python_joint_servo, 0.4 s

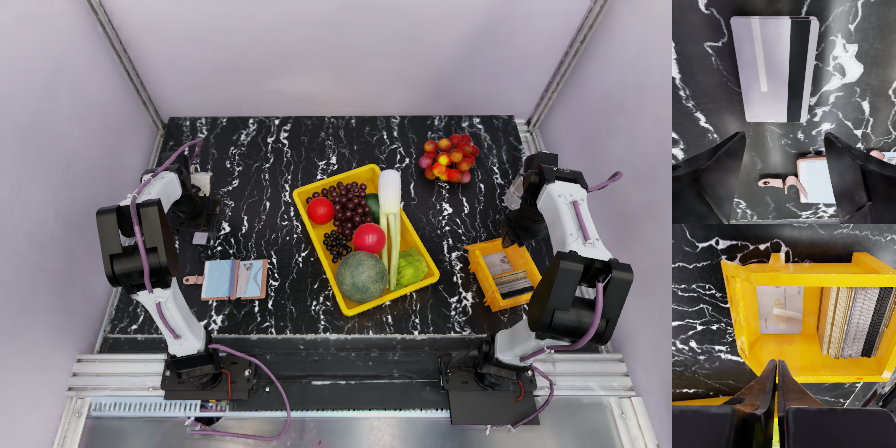R joints -13 88 69 -65 13 62, 265 -372 122, 6 -24 -97, -97 -25 0, 0. L joints 11 108 73 -45 2 13, 336 374 35, 17 -1 -99, -4 -100 0, 64. Camera -172 14 963, 50 1 -86, 0 -100 -1
right.servo_j([-0.222, 1.538, 1.211, -1.140, 0.220, 1.087])
right.gripper.move(0.000)
left.servo_j([0.185, 1.892, 1.267, -0.786, 0.043, 0.230])
left.gripper.move(0.064)

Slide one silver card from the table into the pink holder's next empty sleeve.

left.servo_j([0.194, 1.942, 1.303, -0.766, 0.049, 0.270])
left.gripper.move(0.065)
